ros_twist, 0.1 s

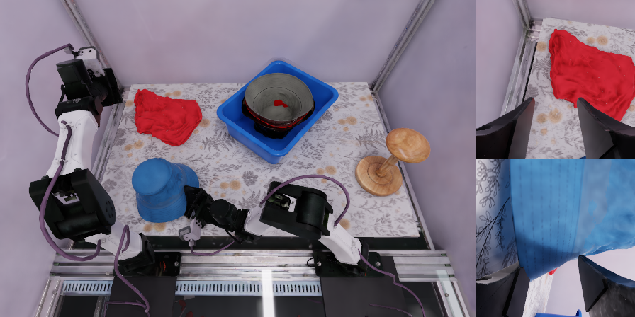R 215 193 54, 41 89 -22, 8 21 98, 52. L 469 431 271, 88 15 -45, 17 -99 0, 50. Camera -123 12 859, 51 2 -86, 0 -100 -2

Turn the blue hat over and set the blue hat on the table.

right_twist: {linear: {x: -0.015, y: -0.039, z: 0.012}, angular: {x: -0.66, y: 0.27, z: 0.00}}
right_gripper: {position: 0.061}
left_twist: {linear: {x: 0.000, y: 0.000, z: 0.000}, angular: {x: 0.00, y: 0.00, z: 0.00}}
left_gripper: {position: 0.050}
